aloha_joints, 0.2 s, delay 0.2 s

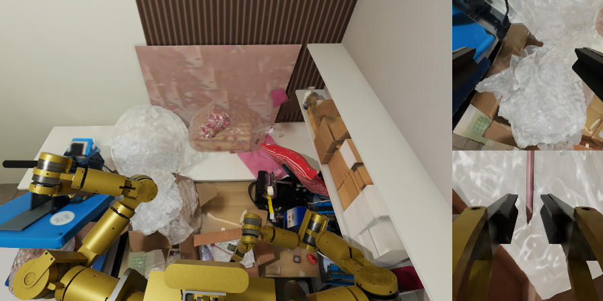R joints -48 89 28 -96 33 106 17, 252 -64 38, 13 13 -98, 92 -38 7, 24. L joints -16 106 46 113 -89 122 41, 398 477 414, 54 3 -84, 53 -79 31, 91. Camera -102 -38 1292, 63 4 -77, 6 -100 1
[-0.271, 1.855, 0.795, 1.980, -1.560, 2.133, 0.718, 1.00, -0.832, 1.559, 0.491, -1.672, 0.580, 1.850, 0.305, 0.27]

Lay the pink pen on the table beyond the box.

[-0.271, 1.855, 0.795, 1.980, -1.560, 2.133, 0.718, 1.00, -0.837, 1.558, 0.487, -1.667, 0.574, 1.841, 0.303, 0.26]
